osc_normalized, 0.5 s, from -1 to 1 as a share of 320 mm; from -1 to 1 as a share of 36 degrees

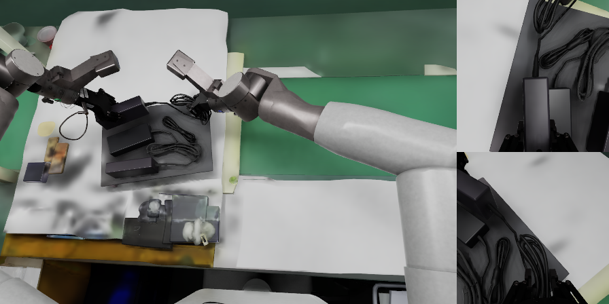R 549 183 166, 38 60 -71, 85 -52 1, 25. L 510 387 186, 16 -34 -93, -92 -40 -1, 32. Camera 148 -1 832, 35 11 -93, 4 -99 -10

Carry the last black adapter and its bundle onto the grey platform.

[-0.004, 0.054, -0.057, 0.007, 0.004, 0.008, 1.00, 0.031, 0.060, -0.057, 0.004, 0.003, -0.012, 1.00]
